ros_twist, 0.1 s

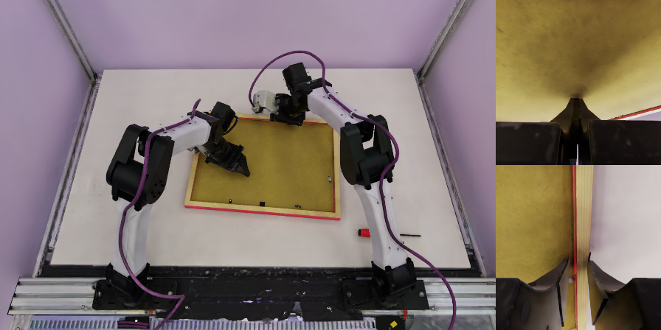R 533 -103 32, 34 31 -89, 94 -8 33, 20. L 347 40 24, 2 -33 -94, 84 -51 20, 0. Camera -178 16 968, 50 1 -86, 0 -100 -1

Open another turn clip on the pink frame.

right_twist: {linear: {x: -0.003, y: -0.064, z: -0.006}, angular: {x: -0.02, y: 0.01, z: 0.03}}
right_gripper: {position: 0.019}
left_twist: {linear: {x: 0.000, y: 0.000, z: 0.000}, angular: {x: 0.00, y: 0.00, z: 0.00}}
left_gripper: {position: 0.000}
